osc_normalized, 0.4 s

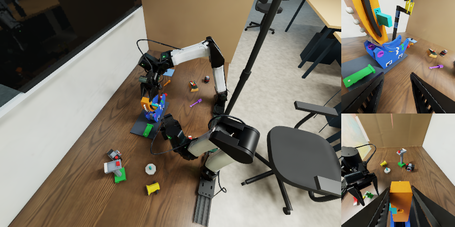R 393 50 241, 2 91 -41, 100 -2 -1, 41. L 273 71 116, 55 -79 -26, -77 -60 20, 52. Camera 117 508 782, 19 -59 -79, -95 -31 0

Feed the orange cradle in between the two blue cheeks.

[0.000, 0.004, -0.002, 0.000, 0.000, 0.000, 0.41, 0.000, 0.000, 0.000, 0.000, 0.000, 0.000, -0.10]
